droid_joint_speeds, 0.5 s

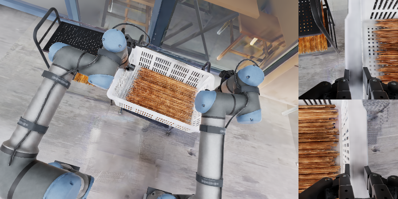R joints -78 -86 -69 -103 87 16, 500 -347 819, 20 -2 -98, -8 -100 1, 22. L joints -95 -87 -75 -84 91 -1, 533 129 818, 40 -3 -91, -7 -100 0, 22. Camera 3 3 1496, 51 -6 -86, 23 -95 20

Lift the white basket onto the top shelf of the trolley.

[-0.10, -0.54, 0.59, -0.04, 0.02, -0.10, 1.00, 0.00, -0.51, 0.56, -0.05, 0.00, 0.00, 1.00]
